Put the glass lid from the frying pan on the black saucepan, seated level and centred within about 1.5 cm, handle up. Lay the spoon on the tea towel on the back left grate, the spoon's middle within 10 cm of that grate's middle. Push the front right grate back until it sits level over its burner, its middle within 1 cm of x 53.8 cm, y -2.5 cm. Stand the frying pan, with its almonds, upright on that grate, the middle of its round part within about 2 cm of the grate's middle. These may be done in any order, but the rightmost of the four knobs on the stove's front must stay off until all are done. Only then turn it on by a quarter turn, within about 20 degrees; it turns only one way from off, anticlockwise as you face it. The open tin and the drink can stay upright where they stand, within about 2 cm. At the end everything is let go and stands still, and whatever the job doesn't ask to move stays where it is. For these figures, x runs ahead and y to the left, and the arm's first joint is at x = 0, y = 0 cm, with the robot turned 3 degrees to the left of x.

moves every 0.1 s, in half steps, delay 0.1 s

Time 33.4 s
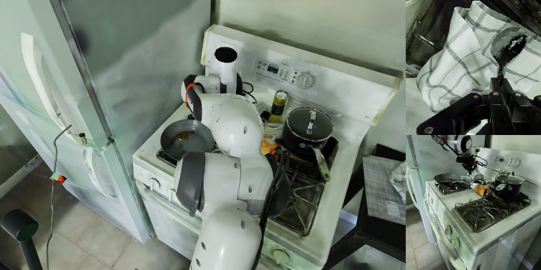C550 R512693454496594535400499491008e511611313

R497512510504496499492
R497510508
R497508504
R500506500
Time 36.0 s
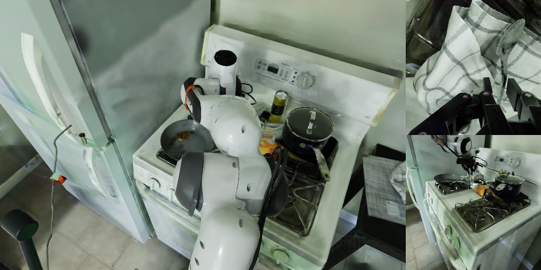C550 R511694454496593537401500490027e511610313

R496402423498518514509
R492414398495530522500
R486438377492544529500
R480456366491552533500
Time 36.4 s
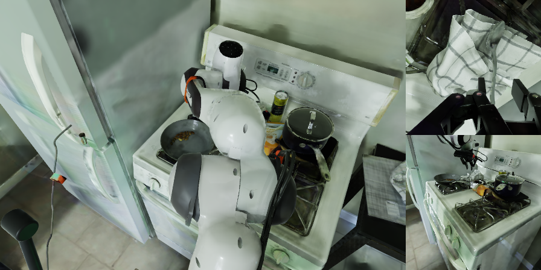C550 R512681446493592538400493499038e510601304

R476466364491558535500
R476468366493560535500
R475468368495562536500
R477466370495564536500
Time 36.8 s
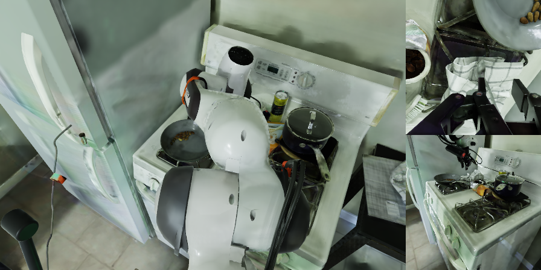C550 R510677428485592536407475527038e507589290

R477464372495564536500
R477462374495562536500
R474466375497562534500
R474470375496562532500
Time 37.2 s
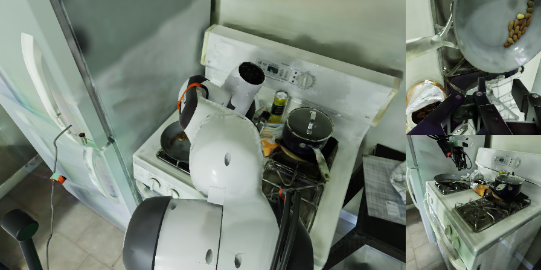C550 R507674409478590538427459555038e501582273

R470500379496554528500
R465528382497546522500
R466554405498532514500
R465568427499520506500
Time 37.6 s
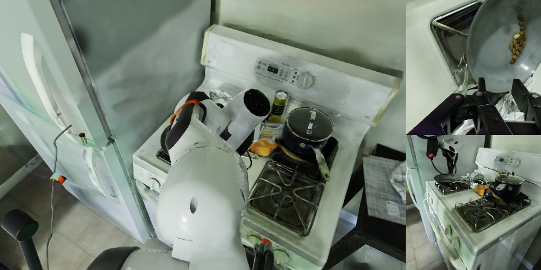C550 R504676391474587542451451572038e493578258

R467554457502510502500
R470536482
R477510503
R482492516504498499500
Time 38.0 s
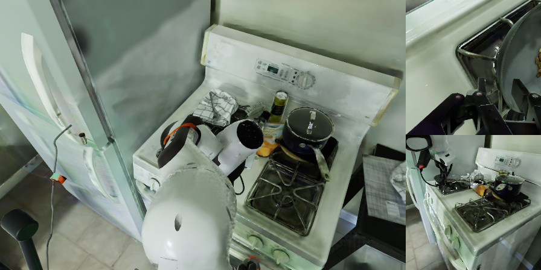C550 R501687381475587542458451577038e490578253

R483482522504496499500
R483478524506496499500
R483478524506496499500
R483480524504496499500
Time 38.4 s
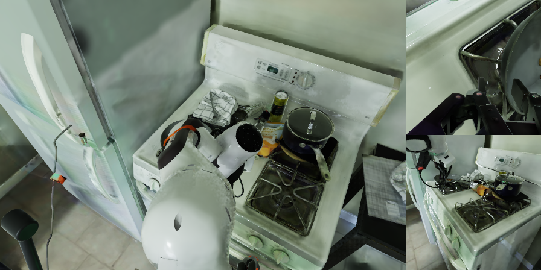C550 R501688380475587542459451577038e490578253

R483482522504496499500
R487486518
R494492511
R499498506
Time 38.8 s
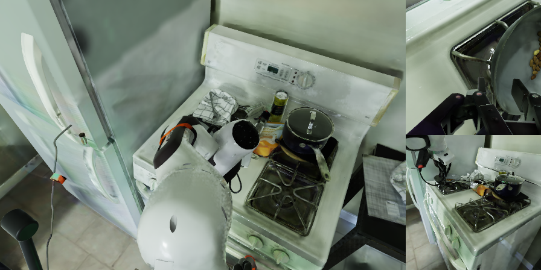C550 R499685383475586544457450575038e490578253

hold
R502504502
R502504500
R502504500
R502504500
R502504502
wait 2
